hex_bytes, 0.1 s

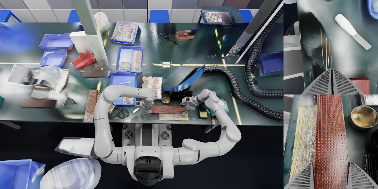R 325 1367 555, -43 90 2, 4 0 100, 76. L 26 1353 514, 0 100 0, 8 0 100, 0. Camera 1393, -2 89 46, 100 2 0

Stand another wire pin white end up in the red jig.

80080080080080080065C7DD83B80D8008027DEFFF
